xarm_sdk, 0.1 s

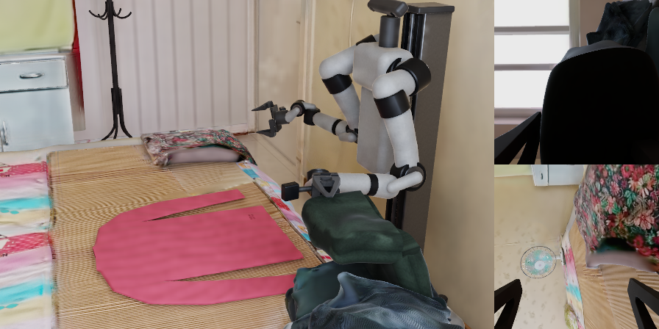R 191 -613 157, 77 -60 -23, -18 14 -97, 90. L 396 458 282, 34 94 0, -1 1 -100, 56. Camera 1014 1651 910, -30 -88 -36, -95 33 0
right.set_servo_cartesian([191.1, -613.0, 157.3, -103.3, -0.1, -128.0])
right.set_gripper_position(850)
left.set_servo_cartesian([396.5, 458.2, 281.6, -89.9, 0.9, -19.7])
left.set_gripper_position(531)

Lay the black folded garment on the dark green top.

right.set_servo_cartesian([189.8, -613.3, 156.7, -103.7, 0.0, -128.0])
right.set_gripper_position(847)
left.set_servo_cartesian([422.0, 454.0, 266.5, -91.7, 0.4, -20.4])
left.set_gripper_position(144)
